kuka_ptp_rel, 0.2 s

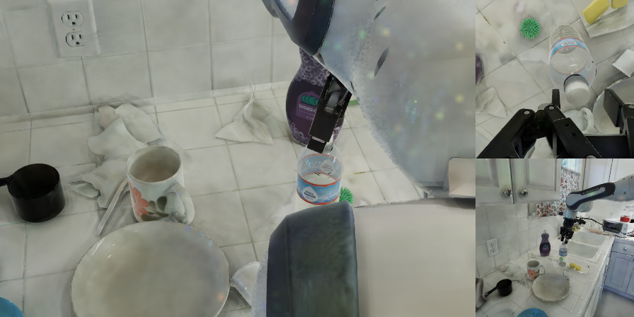R joints -10 20 -11 -89 17 112 -78, 656 -182 208, 13 17 -98, -80 61 0, 50. Camera 34 114 800, 70 -20 -68, -29 -96 -1

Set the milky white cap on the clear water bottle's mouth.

PTP_REL {A1 -0.75, A2 -1.11, A3 -0.69, A4 0.59, A5 -0.12, A6 -1.97, A7 -0.91}
GRIP(49.8)
